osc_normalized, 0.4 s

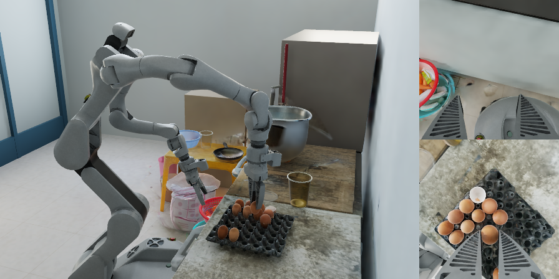R 573 -314 134, 0 0 -100, 46 -89 0, 35. L 332 204 -129, 41 -4 -91, -1 -100 4, 119. Base. Camera 488 -1720 904, -6 94 -34, 100 7 0

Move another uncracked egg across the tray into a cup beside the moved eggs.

[-0.001, -0.003, 0.013, 0.000, 0.000, 0.000, 0.49, 0.000, 0.000, 0.000, 0.000, 0.000, 0.000, -0.98, 0.000, 0.000, 0.000]
